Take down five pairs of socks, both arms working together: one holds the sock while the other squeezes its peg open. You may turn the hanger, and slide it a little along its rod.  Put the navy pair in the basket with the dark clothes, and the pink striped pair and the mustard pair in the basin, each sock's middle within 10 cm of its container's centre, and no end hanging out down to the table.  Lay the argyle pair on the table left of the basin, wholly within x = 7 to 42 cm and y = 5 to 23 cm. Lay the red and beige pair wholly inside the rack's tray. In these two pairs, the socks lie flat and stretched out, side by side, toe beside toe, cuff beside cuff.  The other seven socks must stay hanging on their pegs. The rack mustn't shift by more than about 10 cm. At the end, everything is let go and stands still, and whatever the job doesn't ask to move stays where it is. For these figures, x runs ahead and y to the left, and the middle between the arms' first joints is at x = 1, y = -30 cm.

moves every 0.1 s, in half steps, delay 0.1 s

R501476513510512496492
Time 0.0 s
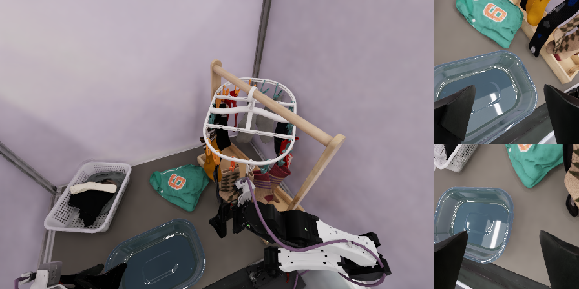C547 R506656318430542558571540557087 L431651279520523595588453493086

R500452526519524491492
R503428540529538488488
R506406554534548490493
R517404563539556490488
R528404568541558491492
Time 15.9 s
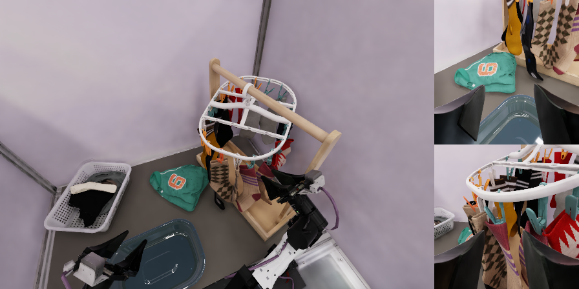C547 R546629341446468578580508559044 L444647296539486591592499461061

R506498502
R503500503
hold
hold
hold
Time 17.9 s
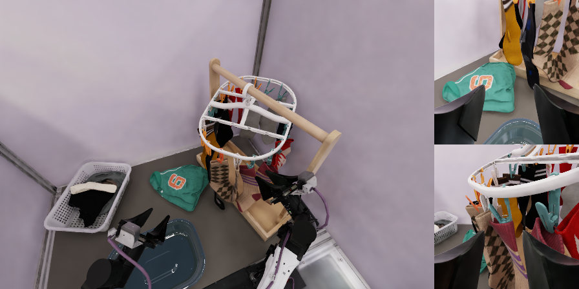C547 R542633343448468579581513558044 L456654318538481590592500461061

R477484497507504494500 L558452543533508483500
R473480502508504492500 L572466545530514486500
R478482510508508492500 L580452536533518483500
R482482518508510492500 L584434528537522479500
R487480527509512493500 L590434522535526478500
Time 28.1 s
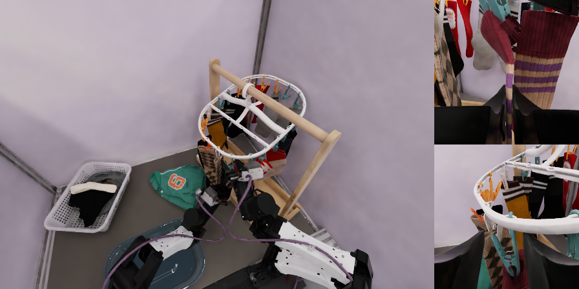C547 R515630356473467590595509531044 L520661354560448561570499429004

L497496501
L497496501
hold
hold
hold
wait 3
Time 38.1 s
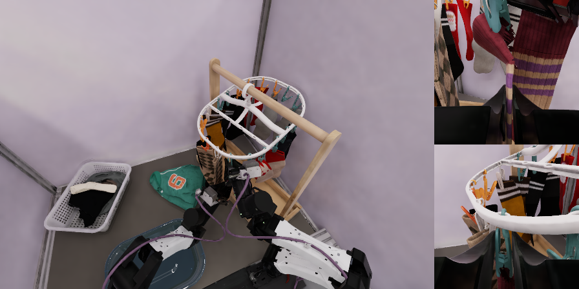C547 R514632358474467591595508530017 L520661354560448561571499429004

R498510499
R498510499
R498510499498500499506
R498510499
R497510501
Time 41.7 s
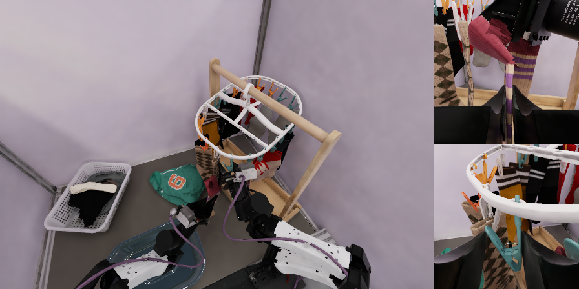C547 R511636357472472592595507531040 L501655333560451563572499431004

R515456500511502511490 L440500493482478512496
R513462499511502511489 L440510494476476516496
R512472498511502511491 L427512487470474520496
R511478500510502508500 L440506493479478515496
R526478496509498510500 L438508494478476517496
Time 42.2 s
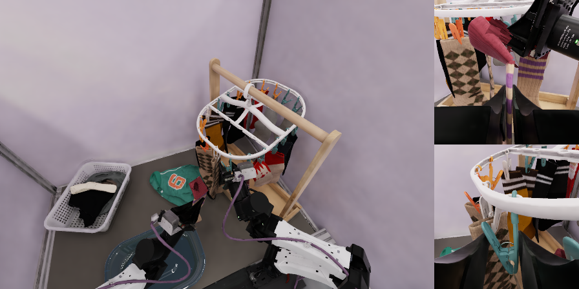C547 R510635356470472591594506533032 L487643325555456571579498438004

R541480491507494509500 L439526496472476521496
R550486490505490509500 L430532492466472525496
R545488491504494510500 L441524495473478519496
R541496491503492508500 L438526492473478519496
R535504493500488506500 L438538492469478522496
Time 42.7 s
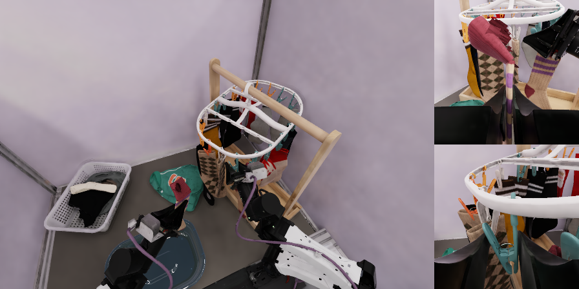C547 R517630354467467588592508538031 L476637319549464579584497446004

R537512494499486502500 L431534484467476523496
R540514493497484503500 L422528470470478520496
R536512491498480504500 L421530465471482518496
R532514492497478503500 L422536463471484518496
R529514493497476503500 L425544462471486518496
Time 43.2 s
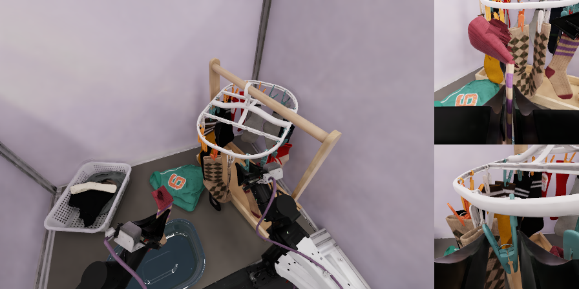C547 R527630353461467586590507543031 L462638310544477587589498454004

R525512491497474503500 L430548460470490516496
R522510490498470506500 L432548456470490516496
R507510488498474506500 L453546472475494513496
R510508487498470506500 L462552471474498515496
R516508487498468504500 L461558469473500517496
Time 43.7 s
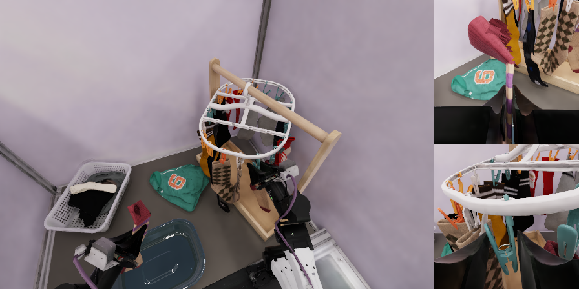C547 R535631354456468584587507549031 L449641301539487591592500460004

R521510491498472504500 L466554473476500516496
R507512494498478504513 L481572479477504523496
R485514494496478505513 L499586487481508531496
R482512492498484504510 L505590498482508532496
R494506498501494503500 L511612509480508537496
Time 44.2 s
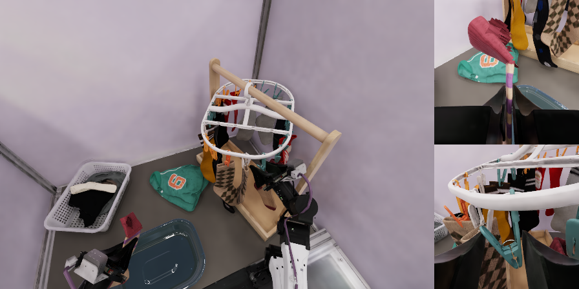C547 R537631352446468578580509559043 L443650295541500591591506460004

R499506502 L515614511483510541496
R502508505 L519608512486510540496
R515508491 L521608511488510540496
R524506473 L521608511488510540496
R529504462 L516602513490508539496
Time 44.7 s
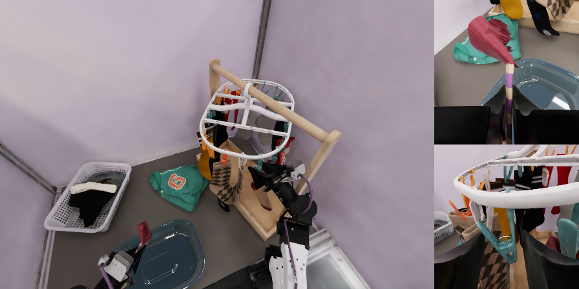C547 R538633352446468578580511560043 L446669294545516588585521452004

R520496452504500500500 L513600516490506539496
R506496448503498499500 L513594516492504540496
R498498452 L513584516494504536496
R488498462500506496500 L513588516493504538496
R477500473498512495500 L508588516493502538496
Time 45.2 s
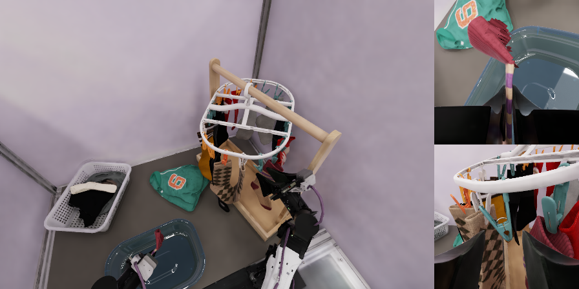C547 R543633345450467580583508555043 L449687295545534582575535444004

R473502482498516495500 L509582515494502536496
R480496496499532493500 L510584513492502536496
R498502514496550494500 L509586515492502536496
R512514524493560491500 L507578514495502533496
R536518534493578486500 L507584509491502531496
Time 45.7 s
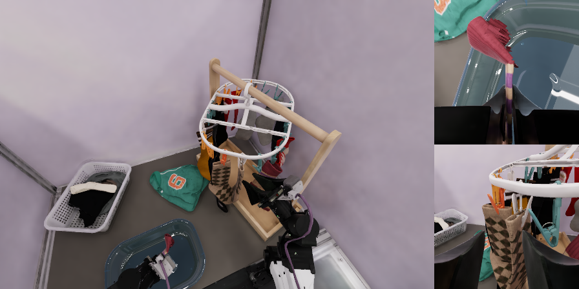C547 R528632338441466573576508565043 L452701297541547578564546439004

R542512535494584482500 L502590501489500532496
R539502527497578481500 L500578500490498528496
R539500525496574483500 L500556504494498524496
R543498527497572486500 L499544508497498518496
R553496524498564490500 L496530509501498513496
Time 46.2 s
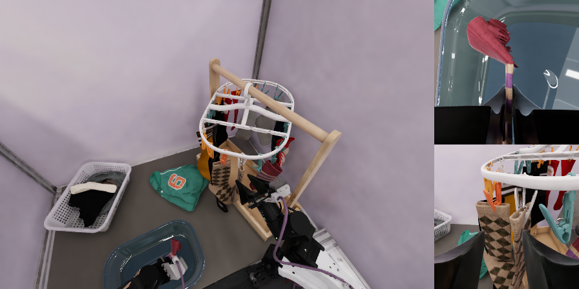C547 R524633339454469583587503549043 L453715296534560572555550433004

R555500525497560492500 L497518507502498510496
R549496523498552495500 L498512506503498508496
R527496513498540495500 L497510503501498507496
R508500508499532491500 L495512502500498506496
R507502505499530491500 L495512502500498506496
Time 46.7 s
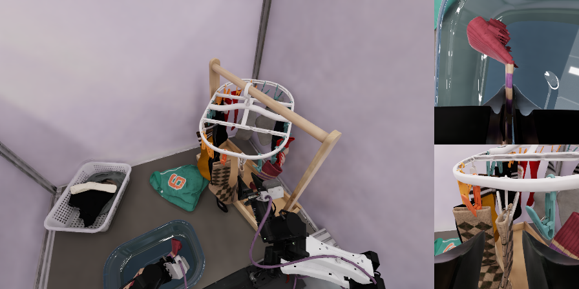C547 R527633342475471593596501526043 L453716296533560573554551433004

R507498503499526493500 L496512500
R514496504500520496500 L497508501
R518494503499516497500 L498504499
R519496501500510496500
R511502500500506494500
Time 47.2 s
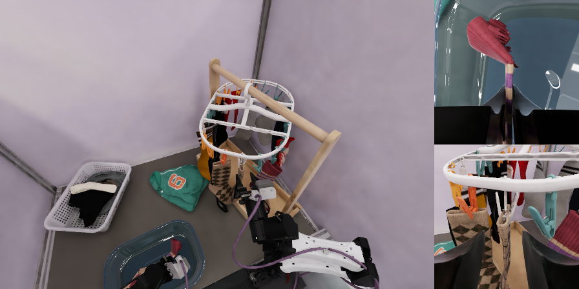C547 R527632342485471595599502517043 L453717297531561573553553434004

R504504500499504491500
R503506499499504491500
R500506500499502491500
R498506499499500493500
R497504501
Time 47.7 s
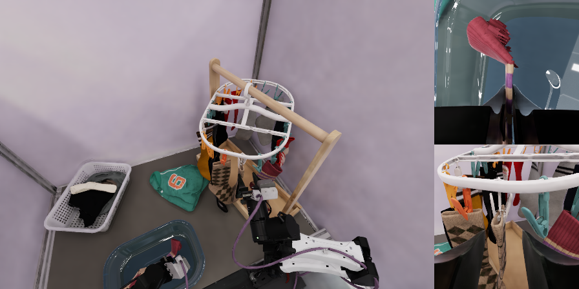C547 R528632342486472595599500515043 L453717297531561573553553434004

R497504501
hold
hold
hold
R502496501
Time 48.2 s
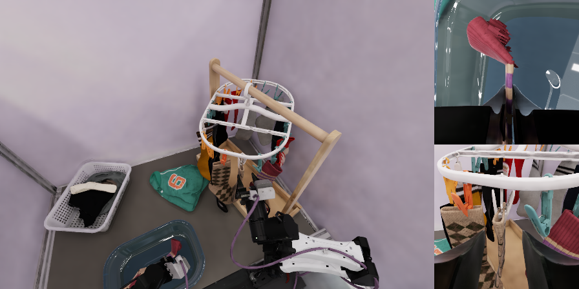C547 R527633342484473595599496515043 L453717297531561573553553434004

R503494499
R503494499
R503492499
R503494499
R500494500
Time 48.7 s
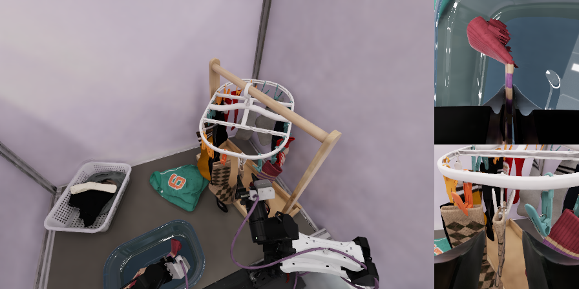C547 R528633342484473595599496515043 L453717297531561573553553434004

R500494500
R502494501
R500494500
R500494500
R500494500
R500496500
R500494500 L500500500500500500526
R500496500 L500500500500500500526
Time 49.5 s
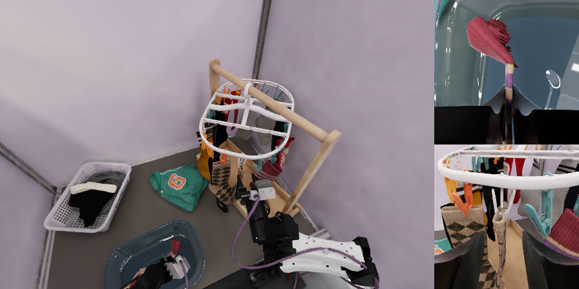C547 R528633342484473595599497515043 L453717297531561573553553434006

R500496500 L500500500500500500523
R500496500
hold
hold
hold
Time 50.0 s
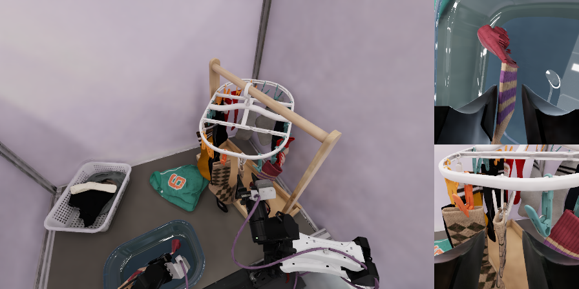C547 R527633342484473595599498516043 L453717297531561573553553434029

hold
hold
L493456480
L485412459
L479380457502498494500
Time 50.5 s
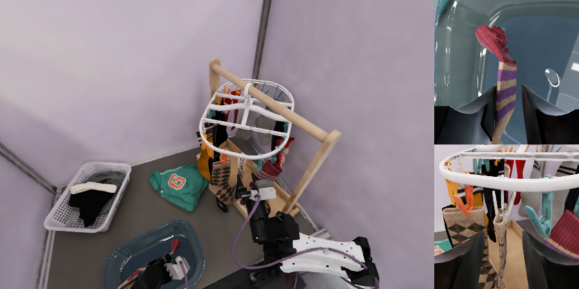C547 R527633342484473595599498516043 L452715295532561573552553433029

L477368467502494490500
L473404493498490484500
L476436512493492480500
L487448536499494467500
L499438554504496454500
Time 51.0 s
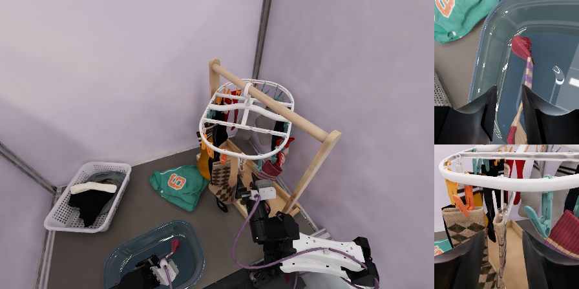C547 R528633342484473595599498516043 L450694293537552577559551437029

L519422564512500444500
L530404573518502436500
L535396577521504433500
L536388580524504432500
L534382579528504432500
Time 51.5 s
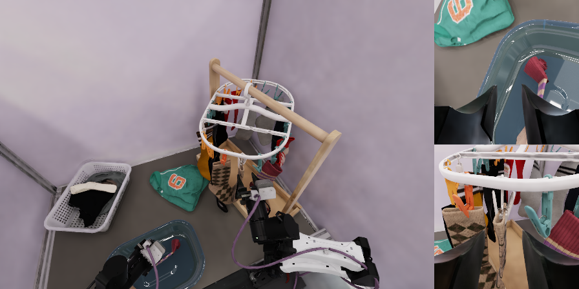C547 R528633342484473595599497516043 L449687304546537580576531442029

L533378581528504432500
L529374581530502432500
L525372582530502432500
L539374579531506435500
L551374575532512438500
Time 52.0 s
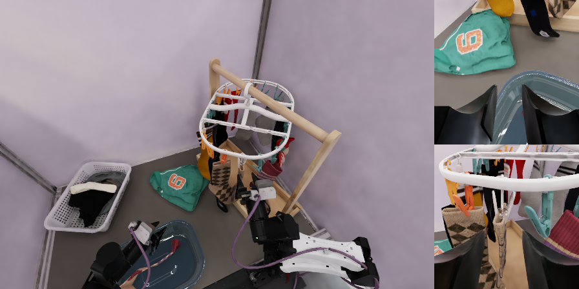C547 R528633342484473595599497516043 L454676318553512584583508446029

L542392554528512453500
L553400544530516460509
L566406538529520467509
L579414544530524469507
L588424543528528470508
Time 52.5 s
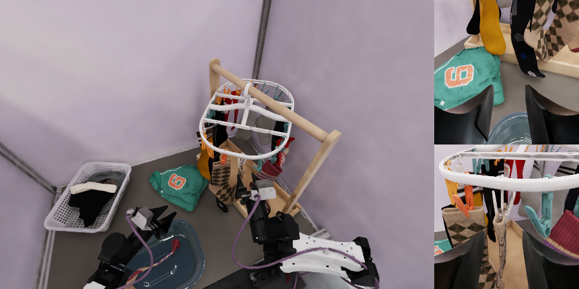C547 R528633342484473595599497516043 L465668328561493579579497439038

L588424539529528471507
L589420537530528469505
L565426525525522476500
L564430524525522476507
L565432525525524476507
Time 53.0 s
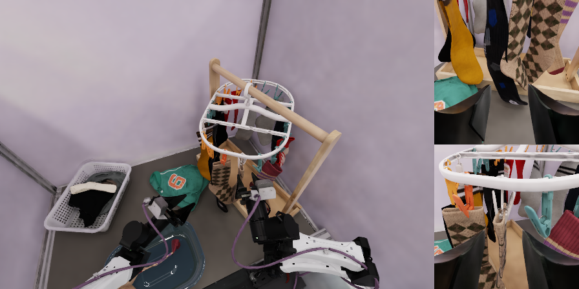C547 R528633342484473595599497516043 L479663334570478568569494428047

L584436533526528474505
L565452525519522480500
L563452520519522480507
L565446521520524478507
L575442529521526476505
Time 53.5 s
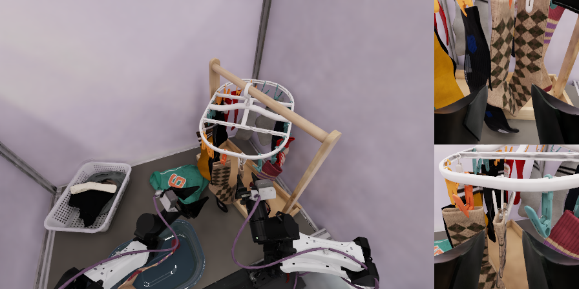C547 R528633342484473595599497516043 L493657340575464555557495418058

L562460523515522480500
L551468517513520484507
L542468513513516484507
L541466515512516486506
L538474514510514487500
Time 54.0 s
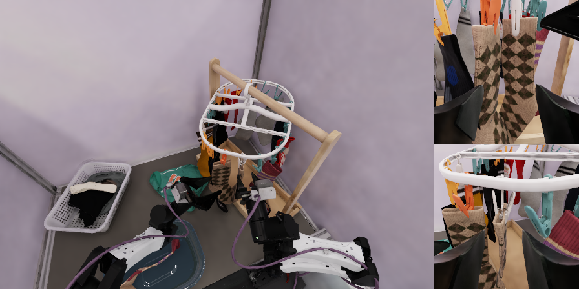C547 R528633342484473595599497516043 L504653344577453543547498412065

L530480510506512490500
L524482510506510492500
L522486509503510493500
L521488511503508493500
L523490512503508493500
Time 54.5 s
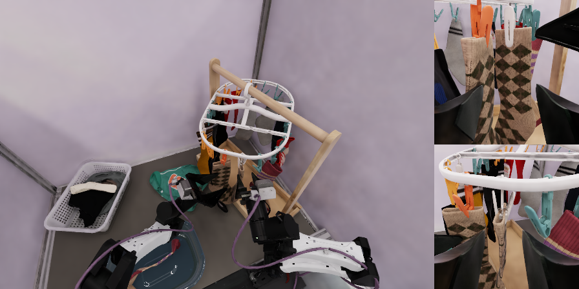C547 R528633342484473595599497516043 L508651345578449537543499410066

L523492512503508493500
L518494510502506494500
L510494506502504496500
L505494504
L504494506
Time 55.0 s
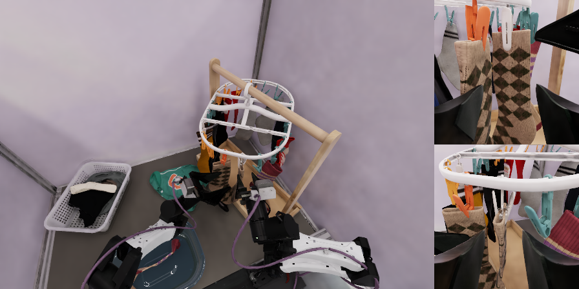C547 R528633342484473595599497516043 L511650346578447534540499408066

L504494506
L504494506
L504496506
L502500505
L501504503
hold
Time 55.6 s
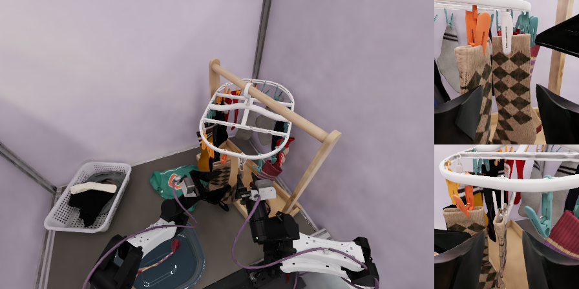C547 R528633342484473595599497516043 L511649347577446534539499408066

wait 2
R500492494 L506502496500486500500
R503484488 L513504490500472500500
R503476482502502501500 L517508485498460499500
R507470479 L516506483497450501500
R508478486 L507488494502448501500
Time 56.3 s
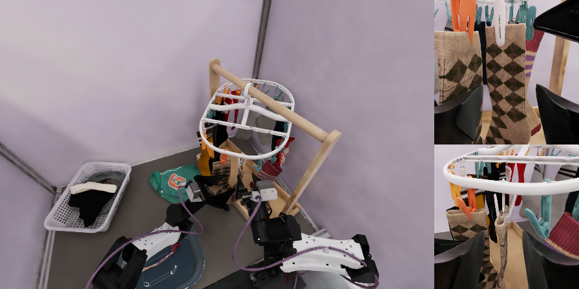C547 R527630340483471594598498518043 L517655344574448542547497412066

R511486494497506501500 L500474506504446500500
R515494500497506501500 L505474530504458500500
R511498500 L510484543502468501500
R507500499 L512484548502478501500
R507500499 L517500548498484504500
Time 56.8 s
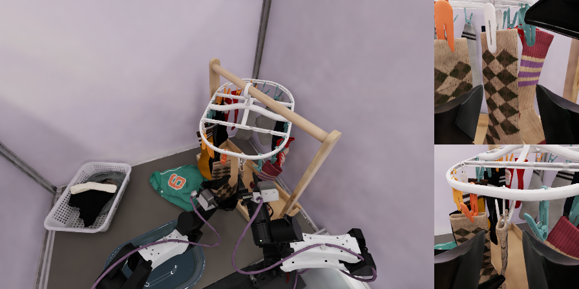C547 R528629339484471594599498516043 L521648346563443552563499422066

R505500498 L522522542495490507500
L523522533494492508500
L519516527495494507500
L517510522496494505500
L513508521498494506500
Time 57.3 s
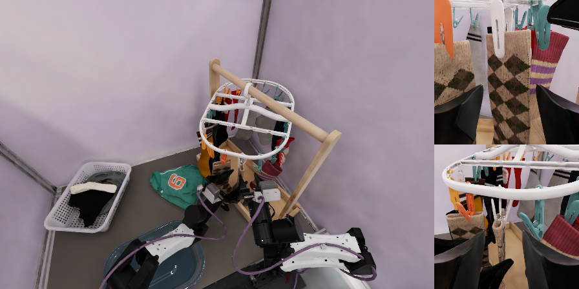C547 R529629339486472595599498515043 L525650351563444554565499424066

R496500500 L513510521498494506500
R496500500 L508512516498494506500
R496500500 L505512513496494505500
R496502500 L501510507496496505500
R496502500 L501508507498496506500
